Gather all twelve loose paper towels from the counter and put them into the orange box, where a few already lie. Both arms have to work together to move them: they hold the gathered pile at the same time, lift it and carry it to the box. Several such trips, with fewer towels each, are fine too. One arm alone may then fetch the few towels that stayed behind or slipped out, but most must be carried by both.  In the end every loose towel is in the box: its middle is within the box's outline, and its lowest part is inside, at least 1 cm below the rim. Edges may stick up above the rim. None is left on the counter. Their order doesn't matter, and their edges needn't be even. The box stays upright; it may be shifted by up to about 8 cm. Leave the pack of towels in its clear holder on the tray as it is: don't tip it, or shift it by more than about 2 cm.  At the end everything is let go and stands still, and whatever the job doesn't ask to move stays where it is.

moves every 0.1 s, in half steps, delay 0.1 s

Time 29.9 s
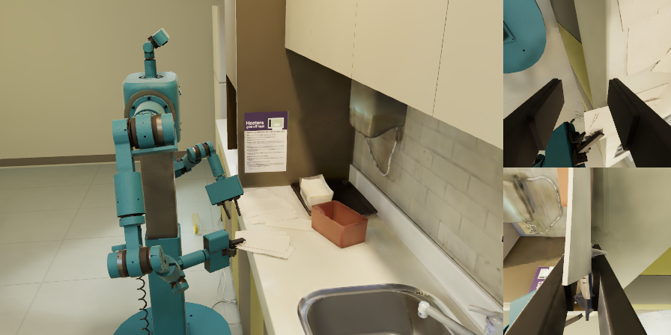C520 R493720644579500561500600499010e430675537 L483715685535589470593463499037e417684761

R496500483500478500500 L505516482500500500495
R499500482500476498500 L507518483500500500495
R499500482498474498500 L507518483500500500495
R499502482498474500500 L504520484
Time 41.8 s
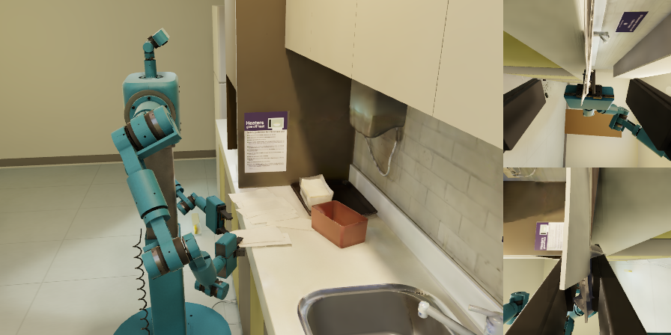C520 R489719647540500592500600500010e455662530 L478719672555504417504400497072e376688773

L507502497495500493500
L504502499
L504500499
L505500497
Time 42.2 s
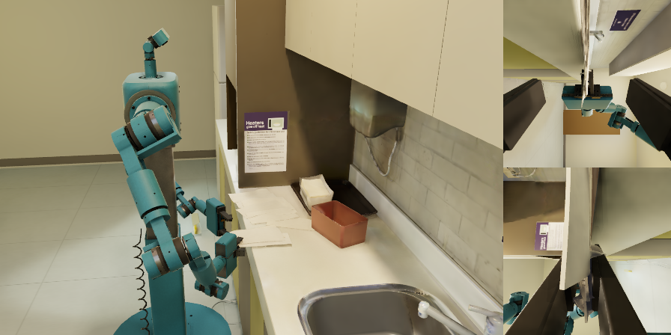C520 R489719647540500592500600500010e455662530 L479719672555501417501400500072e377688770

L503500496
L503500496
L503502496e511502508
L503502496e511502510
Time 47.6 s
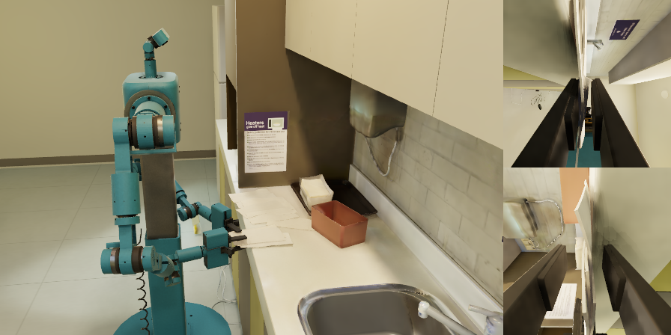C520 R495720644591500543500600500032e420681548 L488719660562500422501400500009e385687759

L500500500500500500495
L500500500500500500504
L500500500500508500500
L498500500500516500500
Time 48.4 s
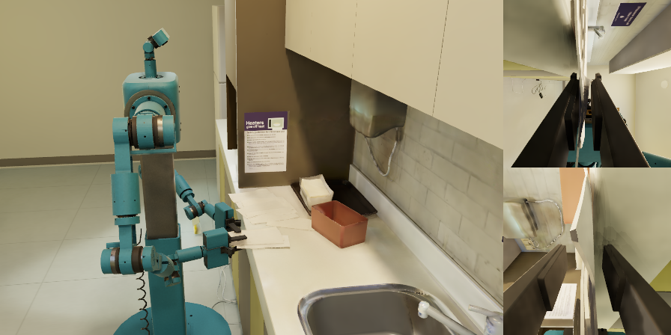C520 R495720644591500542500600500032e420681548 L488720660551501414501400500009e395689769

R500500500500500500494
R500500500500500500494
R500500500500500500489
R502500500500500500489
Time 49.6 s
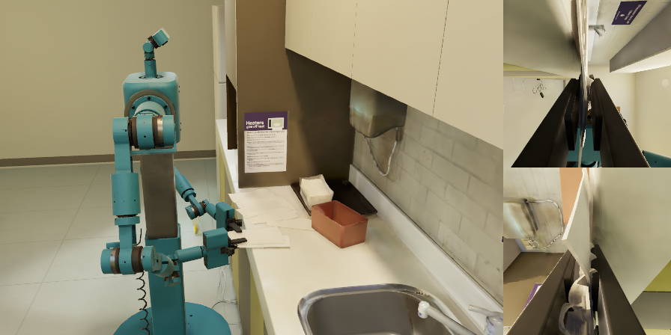C520 R495720644591500542500600500009e420681548 L488720660551501414501400500009e396689770

hold
hold
hold
R500484500 L500484500
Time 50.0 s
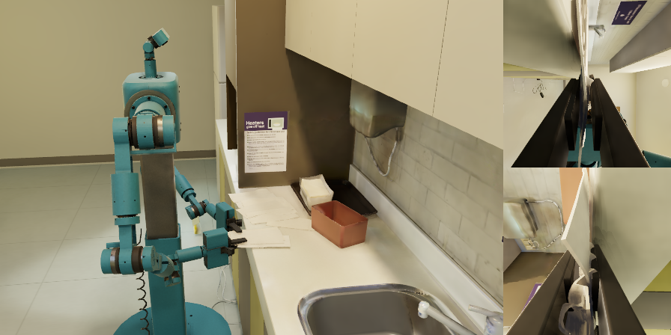C520 R495720644591500542500600500009e420681548 L488720660551501414501400500009e396689771

R500468500 L500470500
R500450498 L500450502
R500434500 L498434502
R504428499 L502426500
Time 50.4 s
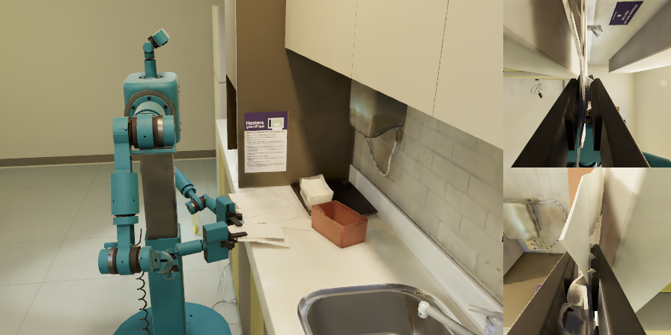C520 R495709644591500542501600499009e419679545 L488708660551500414500400500009e396689774

R506430499 L506432501
R520430499 L520430503
R532430501500498500500 L530430502500496500500
R552434502502494500500 L548436501500494500500
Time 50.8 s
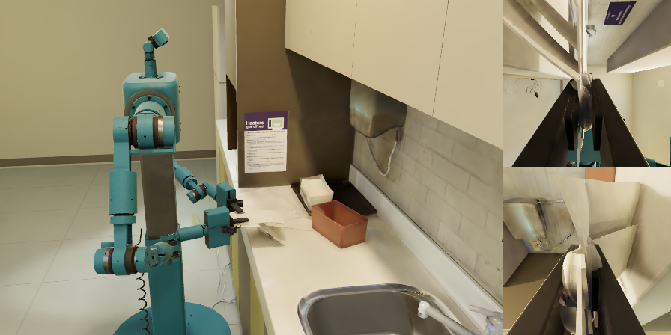C520 R498694645590501543500600499009e420677540 L492694660552501415501400500009e399689778

R569442500502492500500 L563440501498494500500
R575442501500492500500 L568442502500492498500
R576444503500492500500 L570444502500492500500
R576446503500492500500 L573444500498492500500
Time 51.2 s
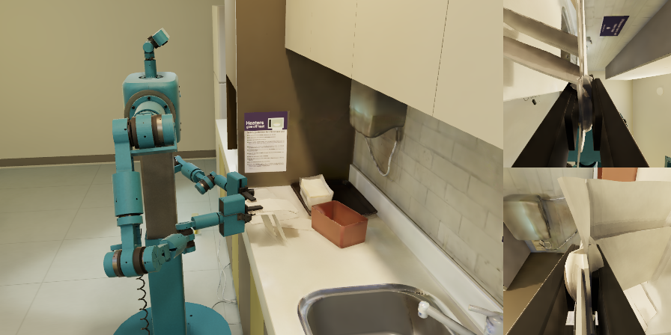C520 R513683646587502549498600500009e428674536 L506683661557502418502400500009e409688777

R577446501500494500500e539492496 L573444500500492500500
R574444503500494500500e539492498 L570444502500492500500
R575444501500492500500 L573442500500492498500
R577444501500492500500 L571444500500492500500
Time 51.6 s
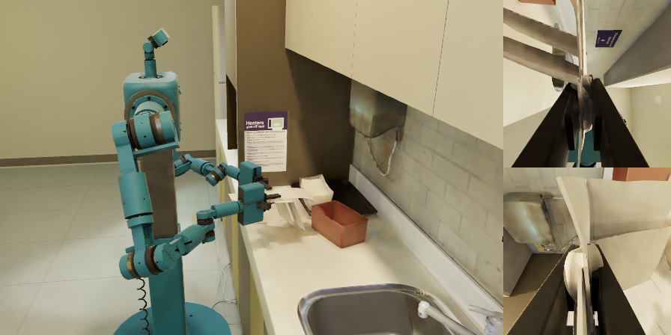C520 R530671646584502554497600500009e439671535 L522671661562501422503400500009e422685774

R576444503498492500500 L570446502498492500500
R576444503500492498500e559480500 L572444502498492500500
R579440501500492498500e558478502 L571444500500492500500
R574444503500492500500 L573442500500492500500
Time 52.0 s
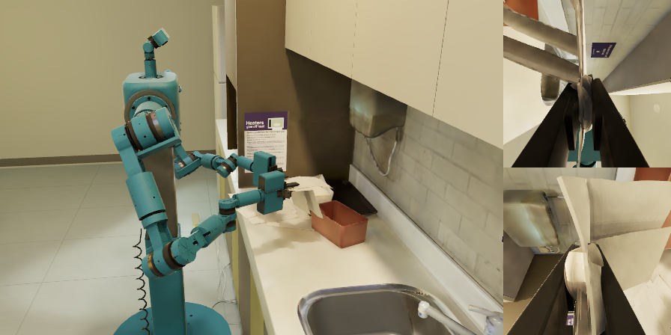C520 R546660647580503559497600499009e453666534 L537659662567502426503400501009e434679769

R576442503500494500500 L573442500500492500500
R576444503500494500500 L571444500500492500500
R576440503500492498500 L571444500500494500500
R542466500 L540464500
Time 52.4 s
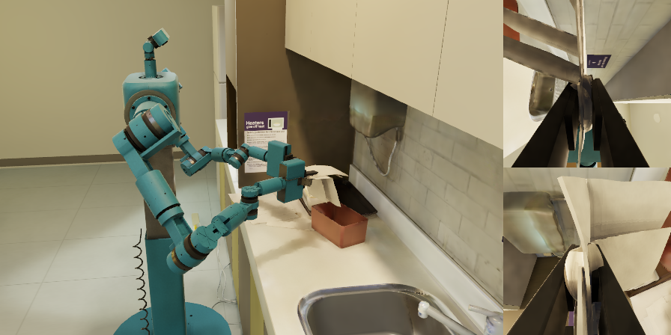C520 R563649648577504564496600499009e466659534 L553648662571502429504400501009e445673766

R512488498 L508488501
hold
hold
hold
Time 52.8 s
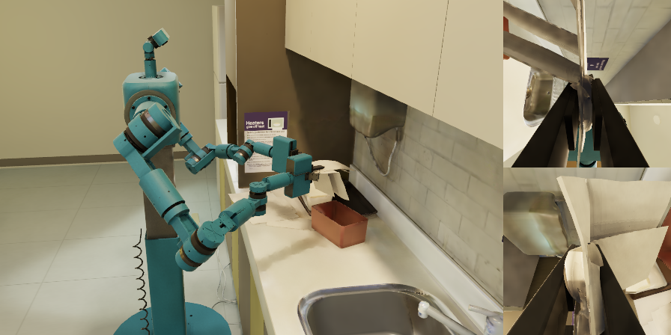C520 R564646648577503564497600499009e470655533 L554646662571502430503400501009e448670765

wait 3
R502506500498500502500 L504506499497500504500
R506510501497500506500 L508510499497500506500
R512516500497500510500 L512514502497498508500
R516520500494500511500 L516518500494500511500
R510512501495500505500 L510512499497500508500e513492510
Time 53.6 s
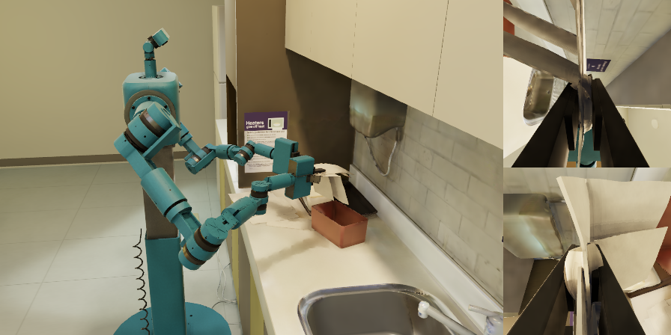C520 R567651648576511564489599496009e473652533 L556650662571504430511401504009e449670765

R508510501497500506500 L510512501499500506500
R514518500496500512500 L514518502497500510500
R510512499497500506500 L510512501497500508500
R510512501497500506500 L510512499497500508500
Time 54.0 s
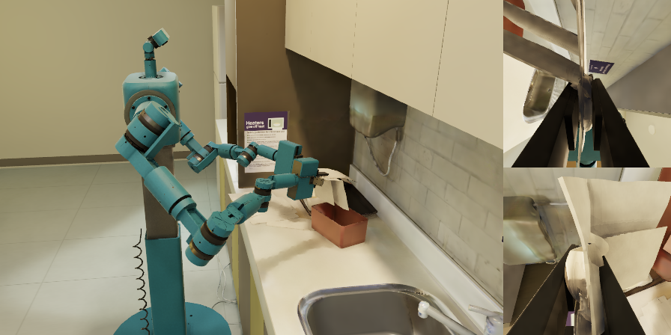C520 R569653648576516564485599494009e477647532 L559653662571507430516402507009e451668766

R514520502494500511500 L516518500494500511500
R508510499495500507500 L510512501497500506500
R508512501497500508500 L508512501499500506500
R512520502496500512500 L512520502496500512500
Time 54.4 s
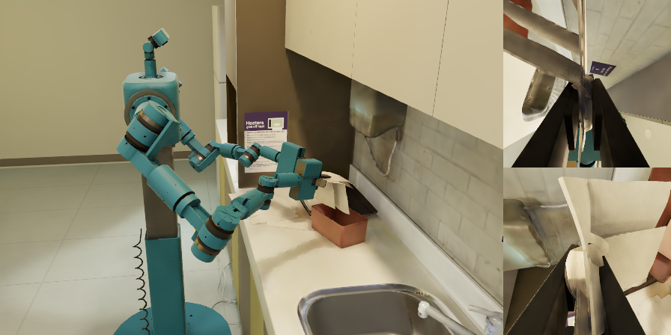C520 R571657648574523563478597491009e481642532 L561656662570509429523403510009e453667766

R508512501497500506500 L508512501497500508500
R508512501495498507500 L508512501497500508500
R510524501494498513500 L510520501494500513500
R506512501497500508500e509494505 L506512501497500510500e514488512
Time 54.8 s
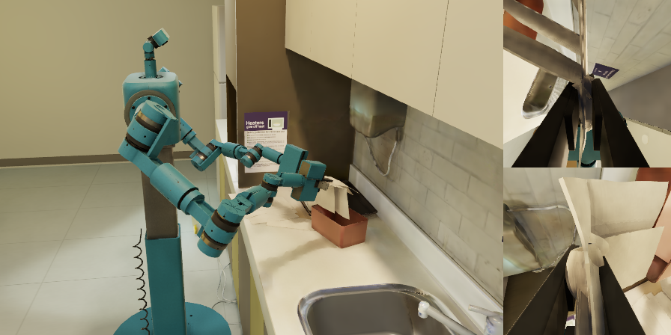C520 R573661648572531562470595488009e485637533 L563660662569513429531406513009e455665767

R504514503495500509500e511492508 L506514501497500510500e516488514
R508524503493500517500 L510522503494500515500
R506514501497500510500 L508516503497500510500
R504512501495500509500 L506514503497500510500
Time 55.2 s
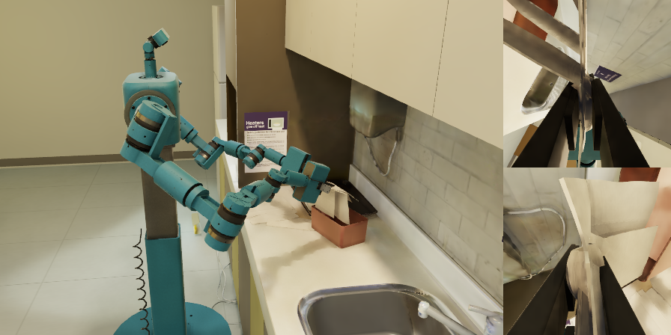C520 R575664649569539561463591484009e489633534 L564663663568516428539409516009e458662769

R504524503493500517500 L506522503494500515500
R503512505497500510500e506506513 L506514503497500510500
R506512503495500507500e504514515 L506514503497500510500
R501528504493500517500 L506522503494500515500
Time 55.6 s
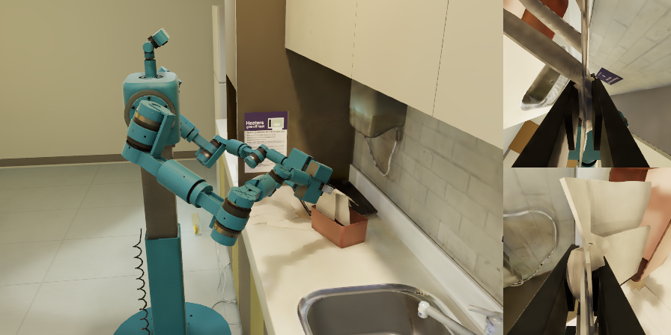C520 R575669648565548559454586481009e492629536 L565667663566520427547414520009e460661770

R502516502496500512500 L504514503497500510500
R504512503497500510500e506504513 L504514503495498509500
R502524502494500515500e511504520 L504522503491498517500
R501512504497500510500 L502516502496500512500
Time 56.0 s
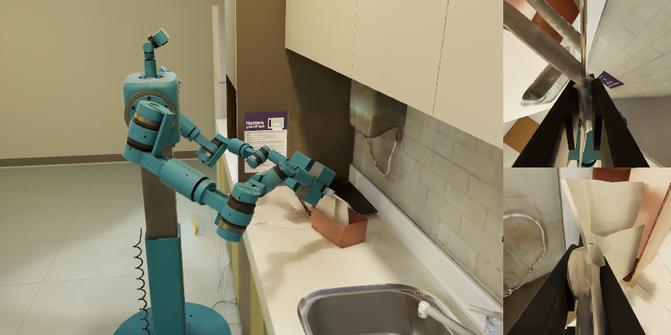C520 R576674649559557557445580477009e495628539 L566671663564523427556421524009e461659771

R502514502497500506500 L502514502499500506500
R502522500497500508500e500522514 L504522503497500506500
R500516502e494534513 L502514500
R497514506499500504500 L502514500499500504500
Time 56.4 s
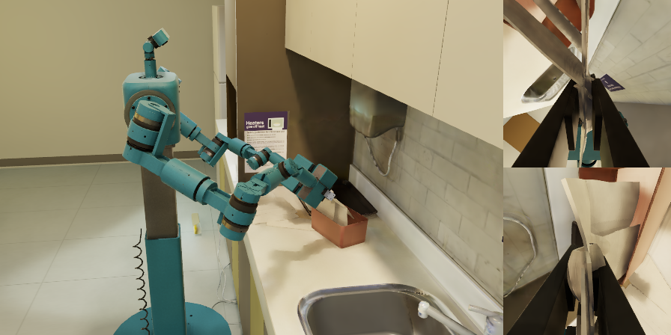C520 R576677649557561555442577475009e495630541 L566674664563524426559424526009e463658771

R500518502 L502518500
R500516500499500504500e492528511 L502516502499500504500
R498516500e490534513 L498516500
R497516504499500504500 L500514500500500502500e493506493
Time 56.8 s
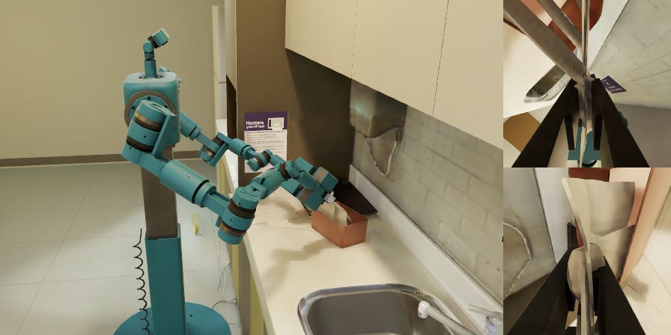C520 R576680649555563555439576475009e494634543 L566677663562525426561425526009e463658771

R498516502 L500514500
R500510500e493524509 L498512500497500504500
R500510500500500502500e490528511 L498512500
R498510502 L500510500
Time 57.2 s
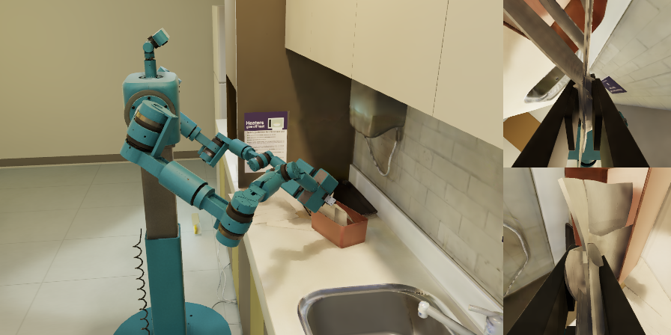C520 R576682649555563555439575474009e493638544 L566680664562525426562426527009e463658770

R498510502499500504500 L500510500500500502500
R498510500 L500510500
R500508500e492522511 L500508500500500502500
R500506500e490526511 L500506500
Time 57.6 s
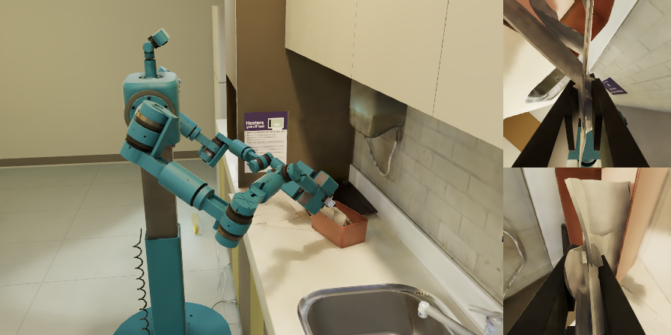C520 R576685649553565554437573474009e493640545 L566682663561526426564428527009e463658770

R498508502 L500504500
R500506500498500502500 L500504500
R500506500 L500504500498500502500
R500502502e495516507 L500504500
